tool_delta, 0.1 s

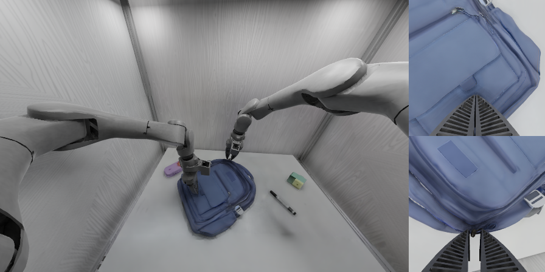R 173 564 580, -7 98 18, -95 -12 28, 18. L -46 590 347, 12 99 -10, -17 -8 -98, 0. Base. Camera 675, 0 55 83, 100 0 0

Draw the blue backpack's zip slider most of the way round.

R500510502501500486499 L499501504499500500500 B500500500
